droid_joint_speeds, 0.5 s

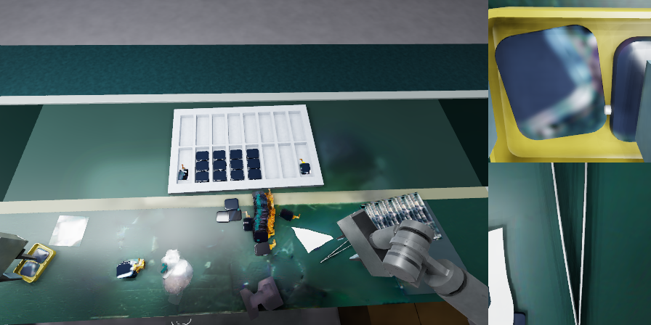R joints 137 -72 32 82 48 -96 -65, 395 -344 61, 0 0 -100, -91 -41 0, 55. L joints -104 -52 111 -84 -41 86 -78, 371 602 35, -1 0 -100, 91 -42 -1, 46. Camera 342 -12 770, 43 -4 -90, -3 -100 3

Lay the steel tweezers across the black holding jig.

[-0.09, -0.05, -0.09, -0.11, -0.08, 0.18, -0.07, 0.52, -0.02, 0.18, -0.13, -0.11, -0.18, 0.15, 0.07, 0.32]
